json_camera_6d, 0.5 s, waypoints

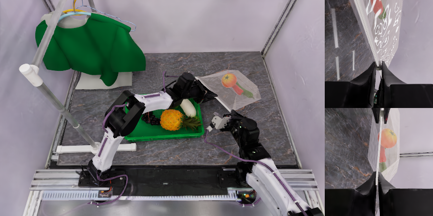R 311 18 918, -20 -65 74, 30 -76 -58, 3. L 241 -59 967, 85 -13 51, 33 -63 -71, 8. Camera 942, -3 -50 -87
{"right": {"position": [0.311, 0.018, 0.918], "rotation": [-0.934, -0.102, -0.343, 0.297, -0.756, -0.584], "gripper": 0.003}, "left": {"position": [0.241, -0.059, 0.967], "rotation": [-0.408, -0.768, 0.494, 0.328, -0.628, -0.706], "gripper": 0.008}}

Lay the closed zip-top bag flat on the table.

{"right": {"position": [0.313, 0.023, 0.922], "rotation": [-0.939, -0.113, -0.324, 0.289, -0.768, -0.571], "gripper": 0.000}, "left": {"position": [0.197, -0.130, 1.015], "rotation": [-0.426, -0.748, 0.509, 0.292, -0.646, -0.706], "gripper": 0.000}}
